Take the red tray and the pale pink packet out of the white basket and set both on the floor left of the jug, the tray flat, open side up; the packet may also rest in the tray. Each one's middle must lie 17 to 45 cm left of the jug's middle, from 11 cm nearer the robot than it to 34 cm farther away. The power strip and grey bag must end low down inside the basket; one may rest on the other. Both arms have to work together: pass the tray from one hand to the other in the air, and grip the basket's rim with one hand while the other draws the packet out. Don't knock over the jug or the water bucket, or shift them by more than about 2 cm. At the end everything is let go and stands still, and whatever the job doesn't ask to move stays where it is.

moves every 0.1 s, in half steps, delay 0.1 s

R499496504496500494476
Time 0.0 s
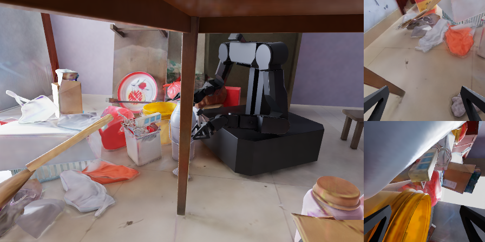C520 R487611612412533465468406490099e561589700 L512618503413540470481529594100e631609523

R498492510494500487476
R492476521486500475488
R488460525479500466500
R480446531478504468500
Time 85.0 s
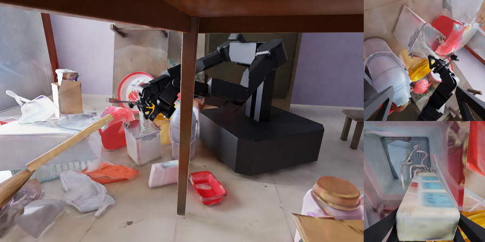C520 R441623589493599512446486583062e494550638 L471586511463560571420440509086e561558483

R512600502504502495490
R511584506504504495490
R512572509504504495490
R510558508503504497490
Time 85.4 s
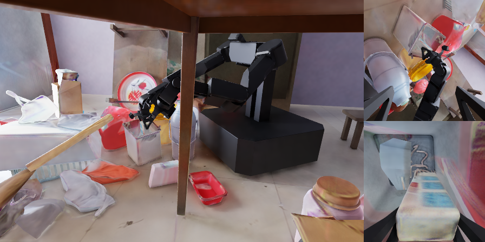C520 R441639588493599512445486583062e497556629 L471586511463560571420440509086e561558483

R510550508503504497490
R513534505
R513522505
R512516502503500497514
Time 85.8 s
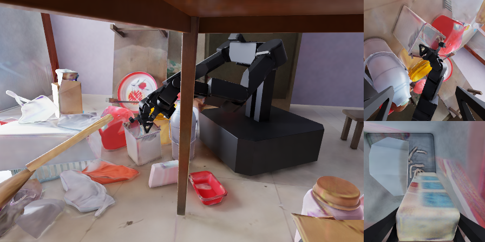C520 R440644589494599512446486583062e498558624 L471586511463560571420440509086e561558483

R512514502503500499514
R512512496501500498512
R515514493
R511512498
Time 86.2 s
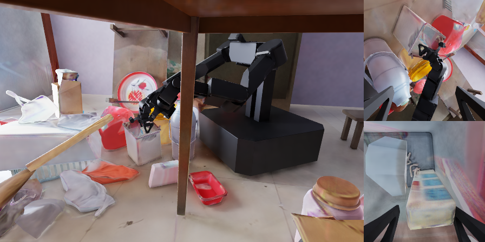C520 R440644590494599513447486584075e498558624 L471586511463560571420440509086e561558483

R510510497
R510510497
R510510497
R506506502
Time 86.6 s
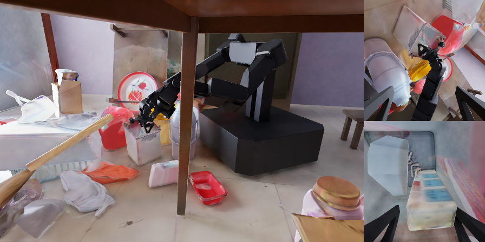C520 R441645589494599513447486583075e498558624 L471586511463560571420440509086e561558483

R501490503
R497474501
R496442500
R492414505
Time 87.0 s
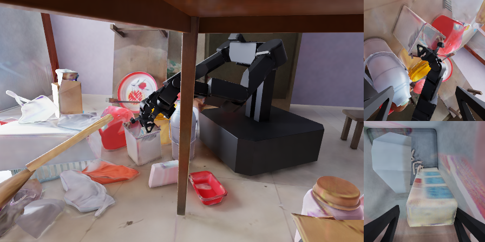C520 R443644589496599514447486584075e498558626 L471586511463560571420440509086e561558483

R486386497496496505500
R485370488495496507500
R489364485495494507500
R493368491496496505500
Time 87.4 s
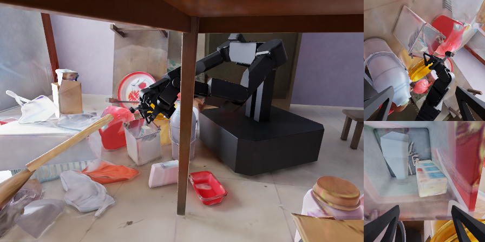C520 R443625590497599515447485584075e494551638 L471586511463560571420440509086e561558483

R493378497496498505500
R494388498496498505500
R496418499e488436521
R493440502e489442513
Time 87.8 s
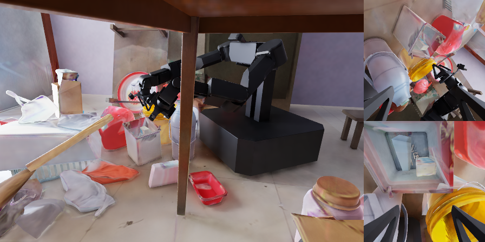C520 R444604589497599514447487584075e492542644 L471586511463560571420440509086e561558483

R492468510502498505500
R495486509
R495494507
R495494507
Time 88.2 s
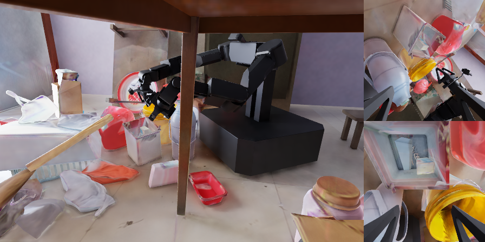C520 R443599589495599514446486583075e491536645 L471586511463560571420440509086e561558483

R495494507
R495494507
R497496507
R497496503
R498496499
R498496499
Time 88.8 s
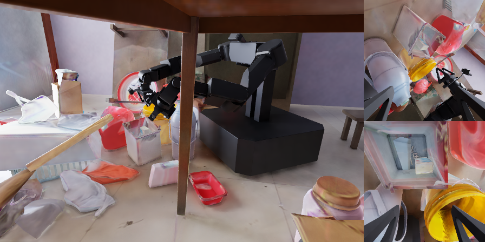C520 R443599590495599514446486583075e491536645 L471586511463560571420440509086e561558483

R498496499
hold
hold
hold
hold
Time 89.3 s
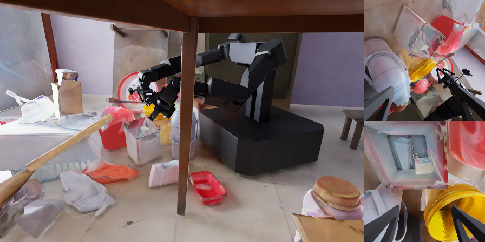C520 R443599590495599513446486583075e491536645 L471586511463560571420440509086e561558483

hold
hold
hold
hold
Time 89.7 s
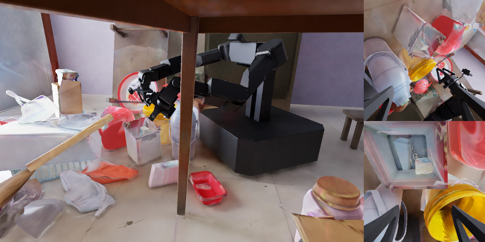C520 R443599590494599513446486583075e491536645 L471586511463560571420440509086e561558483

hold
hold
hold
hold
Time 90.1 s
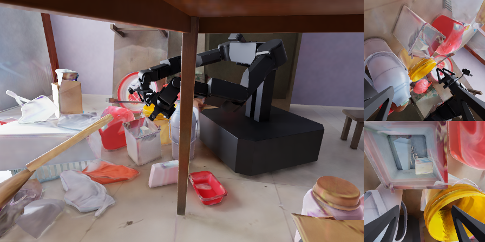C520 R443599590494599513446486583075e491536645 L471586511463560571420440509086e561558483

hold
hold
hold
hold
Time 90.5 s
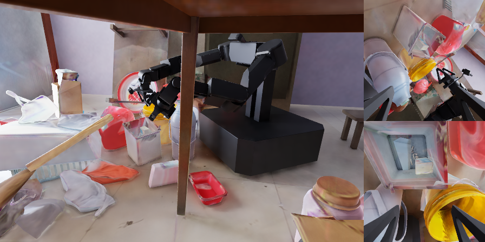C520 R443599590494599513446486583075e491536645 L471586511463560571420440509086e561558483

done
